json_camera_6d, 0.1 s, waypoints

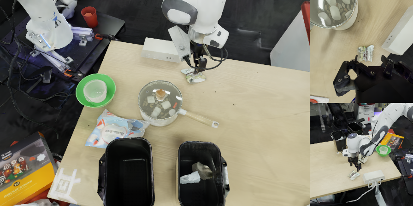R 157 -163 849, 0 43 90, -27 -87 41, 88. Camera 765, 0 -45 -89
{"arm": {"position": [0.157, -0.163, 0.849], "rotation": [-0.962, 0.244, -0.121, -0.273, -0.868, 0.414], "gripper": 0.088}}

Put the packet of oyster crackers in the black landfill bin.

{"arm": {"position": [0.163, -0.157, 0.849], "rotation": [-0.965, 0.233, -0.117, -0.261, -0.861, 0.436], "gripper": 0.089}}
